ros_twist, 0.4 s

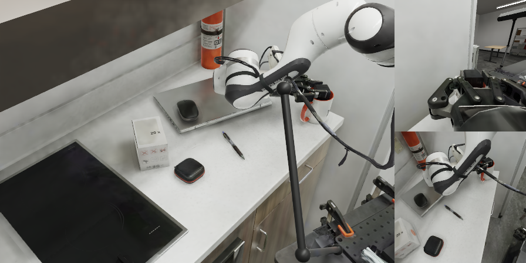R 523 -125 119, -50 -86 -8, -86 50 2, 49. Camera -166 723 812, 66 -38 -65, -50 -87 0

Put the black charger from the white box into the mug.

twist: {linear: {x: -0.001, y: 0.001, z: 0.000}, angular: {x: 0.00, y: 0.00, z: 0.00}}
gripper: {position: 0.008}
